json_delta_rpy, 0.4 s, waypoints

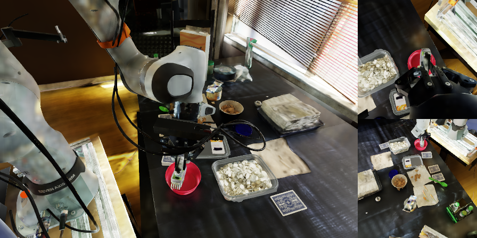R 313 -133 102, -26 -24 -94, -70 72 1, 22. Camera 143 -413 572, 40 65 -65, 84 -54 -2

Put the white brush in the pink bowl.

{"arm": {"position": {"x": 6.5, "y": -2.9, "z": -13.3}, "rotation": {"roll": -0.1, "pitch": -1.0, "yaw": -0.2}, "grip": 0.00}}
